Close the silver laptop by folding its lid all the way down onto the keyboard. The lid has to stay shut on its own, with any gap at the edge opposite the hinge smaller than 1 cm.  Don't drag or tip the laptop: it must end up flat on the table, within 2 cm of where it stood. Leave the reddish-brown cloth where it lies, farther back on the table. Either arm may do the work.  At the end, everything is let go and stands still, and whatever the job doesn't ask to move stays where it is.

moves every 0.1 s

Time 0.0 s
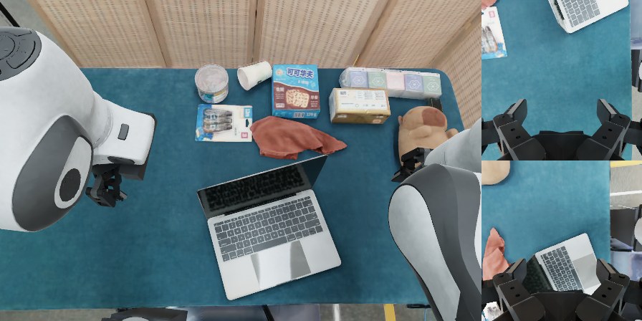C568 R575644284499600500488500401085e561560166 L453642298500600504486504401085e437560178

R487501507500498500460
R474503515500495500460
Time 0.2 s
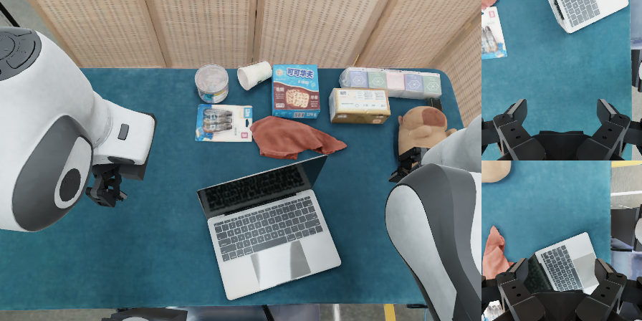C568 R574644284499600501489500401081e561559166 L453642298500600504486504401085e437560178

R476503514500496500460
R479503513500497500460
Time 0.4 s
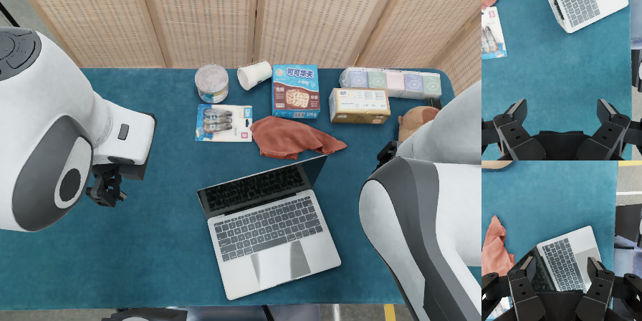C568 R567645288499600500493500400059e562558170 L453642298500600504486504401085e437560178

R478502514500496500460
R467503519500494500460
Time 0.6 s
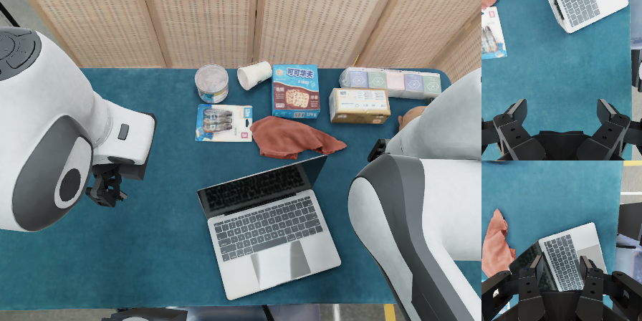C568 R561646291499600501497501400042e563557172 L453642298500600504486504401085e437560178

R479503513499497500460
R483502511500497500463
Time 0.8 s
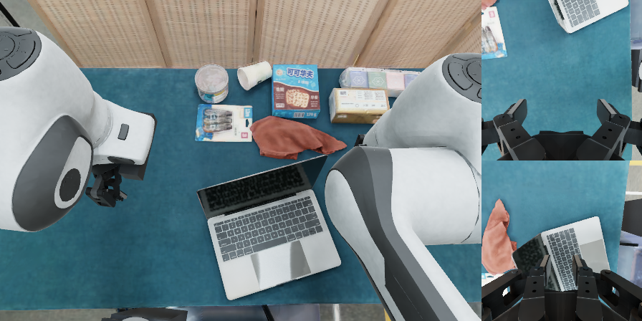C568 R557646293499600500500500400024e563555177 L453642298500600504486504401085e437560178

R478502513500496500472
R465505519500494500481
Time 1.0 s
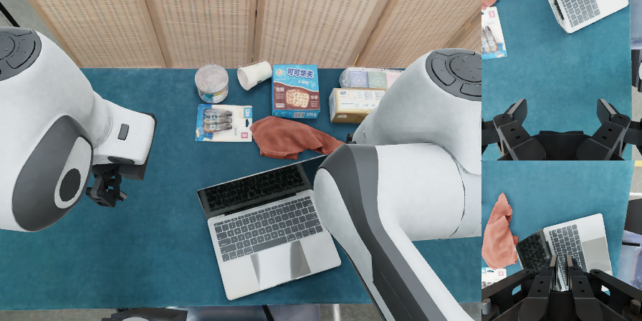C568 R551647296500600501504501400006e563554179 L453642298500600504486504401085e437560178

R479505513499497500490
R484503512500497500500
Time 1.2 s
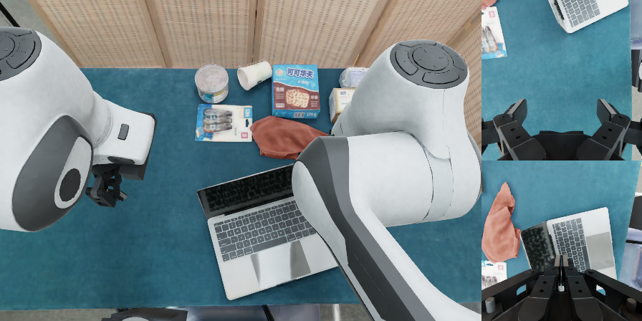C568 R547648299500600500506500400002e563553184 L453642298500600504486504401085e437560178

R478503513500496500500
R465506519500494500500
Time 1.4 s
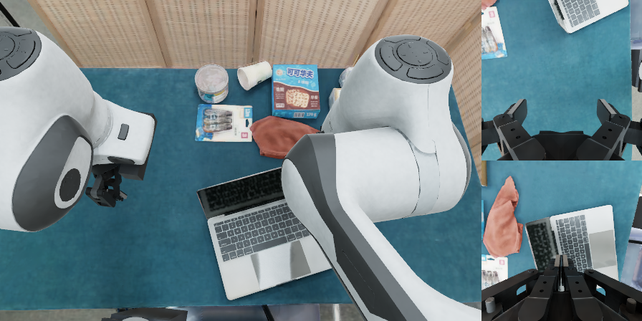C568 R542649301500600500510500401002e562553187 L453642298500600504486504401085e437560178

R479506513499497500499
R484504512500497500499
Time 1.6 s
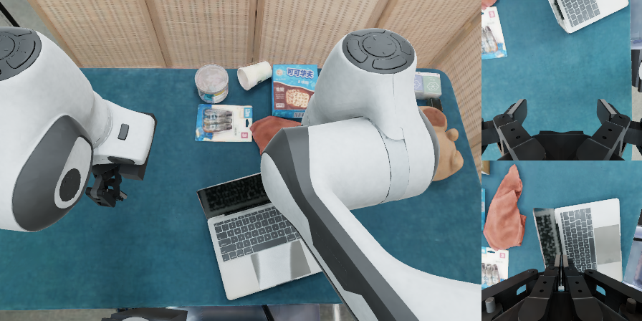C568 R537650304500600500512500401002e562552192 L453642298500600504486504401085e437560178

R479504513500496500499
R466509518500494500499
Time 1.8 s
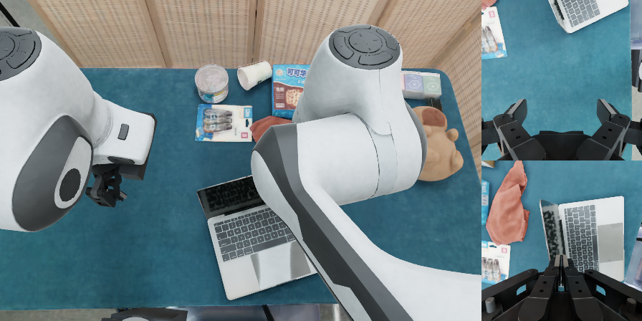C568 R532651306500600500516500401002e561552195 L453642298500600504486504401085e437560178

R480508513500497500499
R486507512500497500499
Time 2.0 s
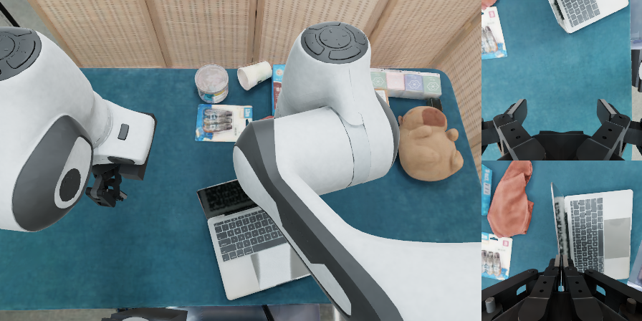C568 R528653309499600500519500402002e560552201 L453642298500600504486504401085e437560178

R484506511500496500499
R475509513500496500499
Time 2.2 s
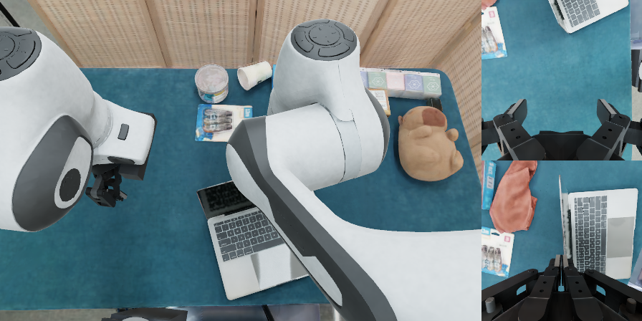C568 R524655311499600500522500402002e560552204 L453642298500600504486504401085e437560178

R481509512500497499499
R491504507
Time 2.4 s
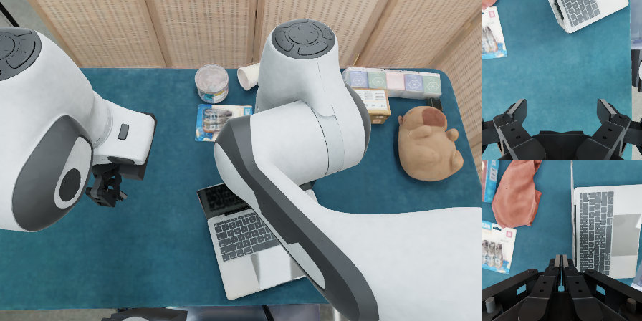C568 R520656313500600500524500403002e559552207 L453642298500600504486504401085e437560178

R493504506500499500499
R493506505500498500499
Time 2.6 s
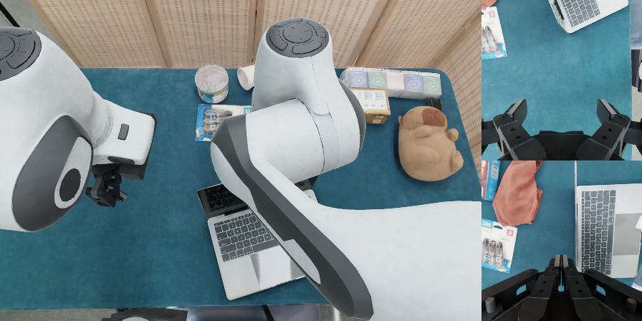C568 R519657314500600500525500403002e559552209 L453642298500600504486504401085e437560178

R493507506
R494505504
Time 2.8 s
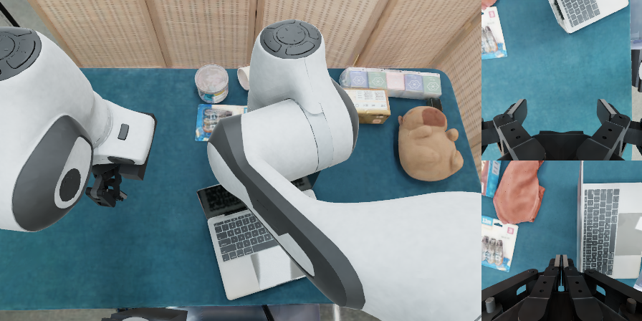C568 R517658315500600500526500403002e559552211 L453642298500600504486504401085e437560178

R494503504500499500499
R495504504
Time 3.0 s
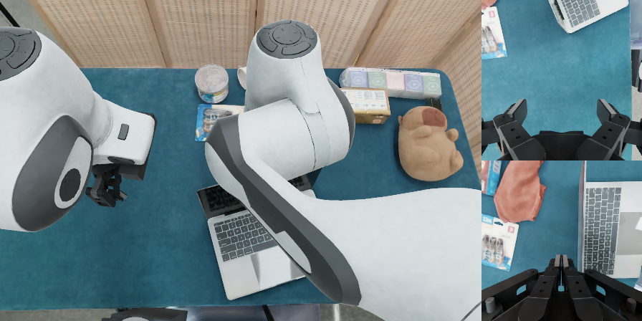C568 R516659315499600500526500404002e558552212 L453642298500600504486504401085e437560178

R494505504
R496504504500499500499
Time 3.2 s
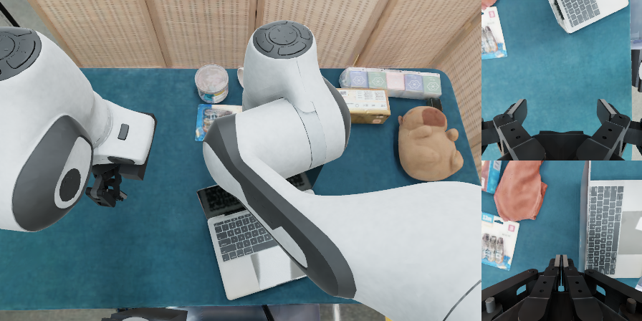C568 R515660316499600500527500404002e558553213 L453642298500600504486504401085e437560178

R497502502
hold
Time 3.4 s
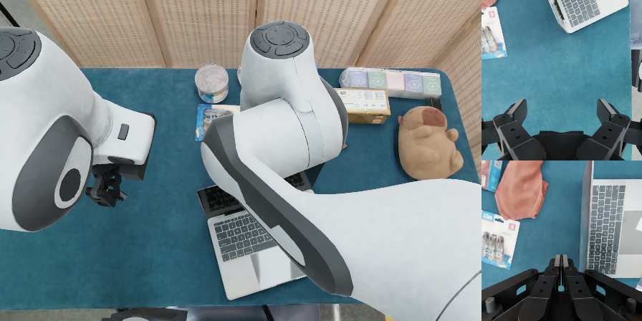C568 R515660316499600500528500404002e558553214 L453642298500600504486504401085e437560178

hold
hold
R502511498
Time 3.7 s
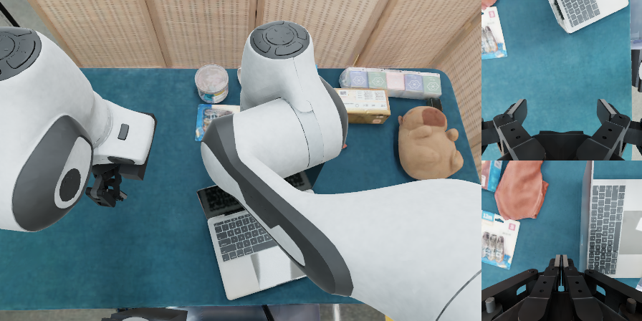C568 R515661316499600500528500404002e558553214 L453642298500600504486504401085e437560178

R502522495
R505526486
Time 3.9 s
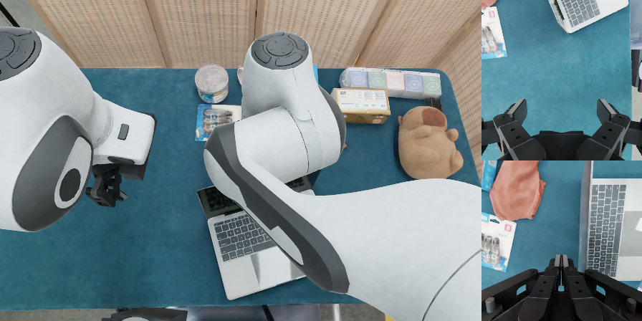C568 R516666315499600499528500404002e558553214 L453642298500600504486504401085e437560178

R506521479
R507510472
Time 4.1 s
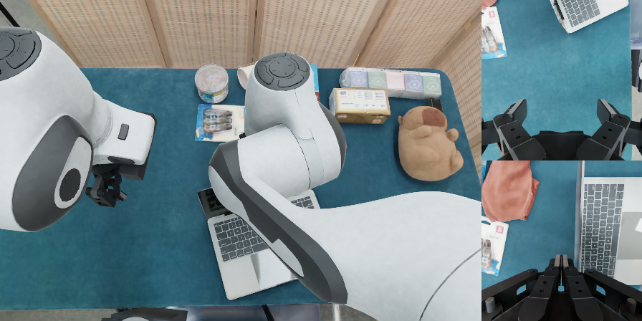C568 R517669311500600500528500404002e558553212 L453642298500600504486504401085e437560178

R507505469500500500499
R509506463497500499499
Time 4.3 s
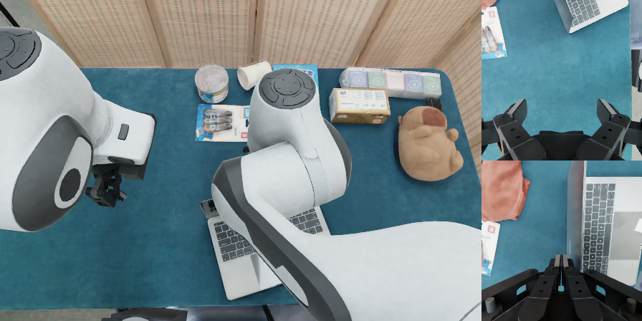C568 R519670304500600500528500404002e559552207 L453642298500600504486504401085e437560178

R510505462496500498499
R507503474497500498499
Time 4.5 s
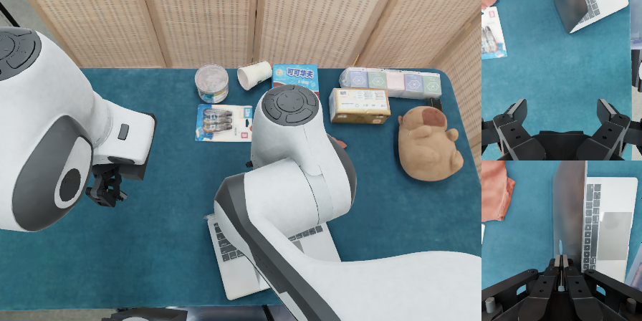C568 R521671297502600497528497404002e559552202 L453642298500600504486504401085e437560178

R507505475497500499499
R507508471496500499499
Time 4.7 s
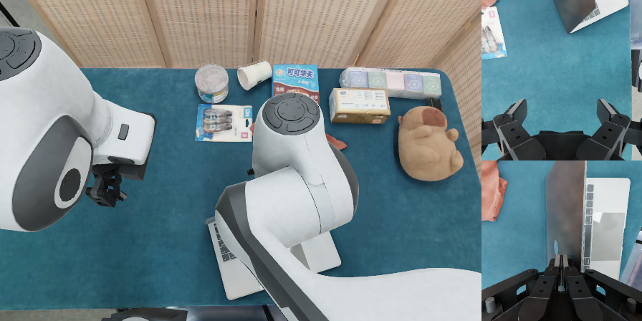C568 R522672293503600495528494404002e559552199 L453642298500600504486504401085e437560178

R509511465496500498499
R509513467497500498499
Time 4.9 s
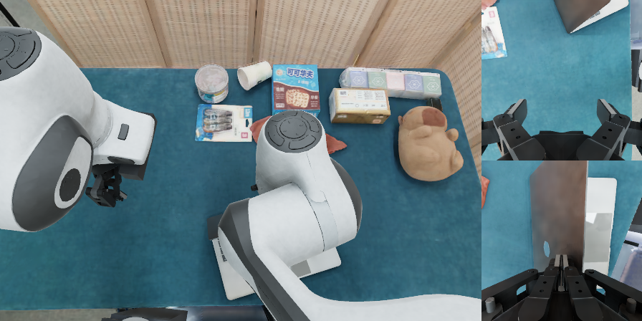C568 R523674288504600493528492404002e560552196 L453642298500600504486504401085e437560178

R508516469497500498499
R508519469496500498499
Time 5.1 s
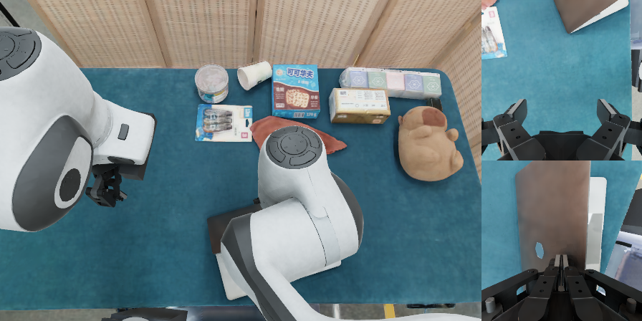C568 R526678280506599490528488405002e560552193 L453642298500600504486504401085e437560178

R508522471496500498499
R507525474496500498499
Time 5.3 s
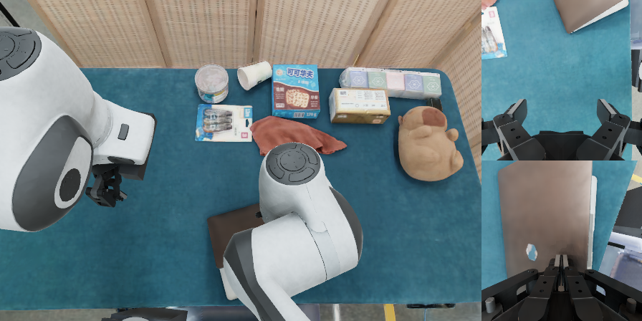C568 R527682274508599487528485405002e560552192 L453642298500600504486504401085e437560178

R506526476497500498499
R505529479497501498499
